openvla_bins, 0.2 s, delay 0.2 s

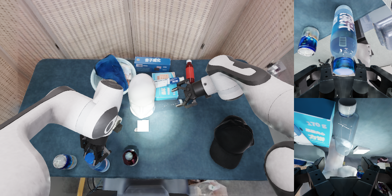R 150 0 817, -79 34 50, 24 94 -25, 73. L -216 233 611, -34 84 43, 83 48 -27, 37. Camera 865, 1 -40 -92

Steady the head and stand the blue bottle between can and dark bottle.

128 128 128 128 128 128 218 128 128 128 129 128 128 0
